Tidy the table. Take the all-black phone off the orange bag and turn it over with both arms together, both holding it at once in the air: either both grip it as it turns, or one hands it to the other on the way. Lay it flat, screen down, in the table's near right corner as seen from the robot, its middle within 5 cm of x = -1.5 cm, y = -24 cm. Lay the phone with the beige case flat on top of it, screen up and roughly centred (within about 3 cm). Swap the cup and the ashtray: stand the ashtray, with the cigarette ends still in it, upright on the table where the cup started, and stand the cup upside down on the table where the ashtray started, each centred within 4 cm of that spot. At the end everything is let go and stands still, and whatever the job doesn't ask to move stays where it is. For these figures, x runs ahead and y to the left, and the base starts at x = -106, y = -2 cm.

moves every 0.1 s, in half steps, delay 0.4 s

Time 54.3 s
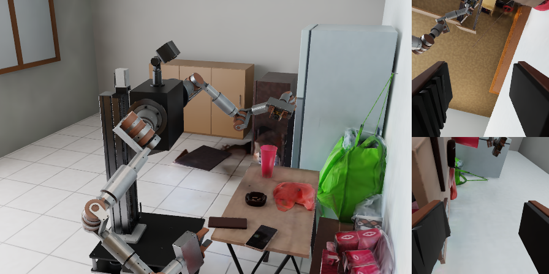C520 R505719579562479576478403490050e408682542 L590649737464518408591528470040e557675833 E500554

R569528487494492509500e565530500
R598530480490492512500e589534500
R617528474490492514500e608532500
R624518468491492516500e616526500
R616506468491496516500e608514500
R597498474492500512500e586504500
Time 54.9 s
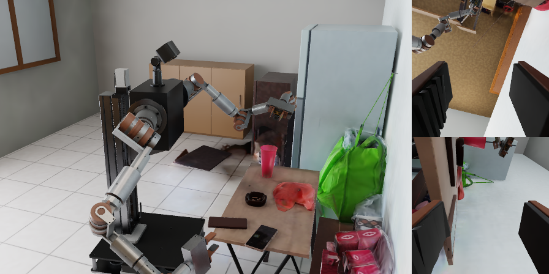C520 R514724577559485579485401493050e416686542 L590649737464518409591528469040e557675833 E500554

R560496483495500507500e555500500
R523496494e524498499
R506498499
hold
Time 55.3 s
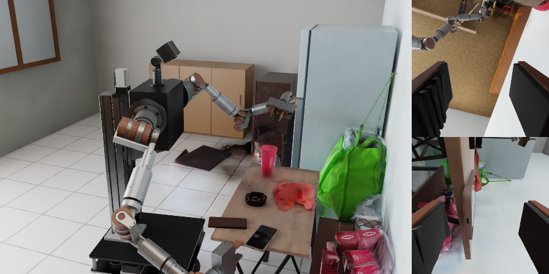C520 R538729570557498582498400499050e436690542 L590649737464518409591528469040e557675833 E500554

hold
hold
hold
R514508522e508510511
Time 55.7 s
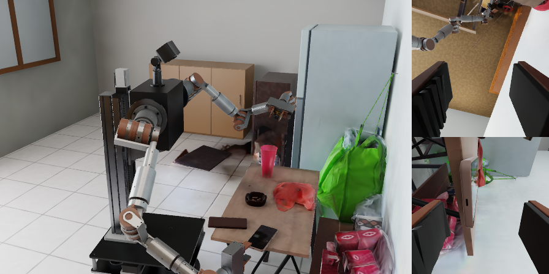C520 R543728569557501582500400501050e443691542 L590649738464518408591528470040e557675833 E500554

R540522564e522526529
R544522575e524528532
R524508542e515514517
R506500511
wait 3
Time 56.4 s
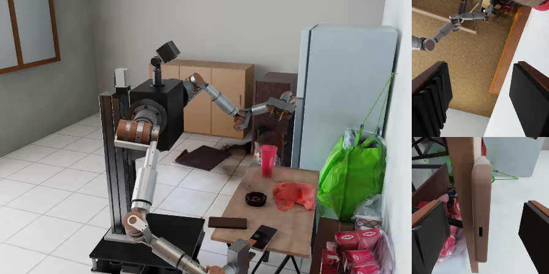C520 R549732579557501582500400501050e445694546 L590649737464518408591528469040e557675833 E500554

R500498500500500500460
R500500500500500500460
R500500500500500500469
R500498500500500500486
R500500500500500500489
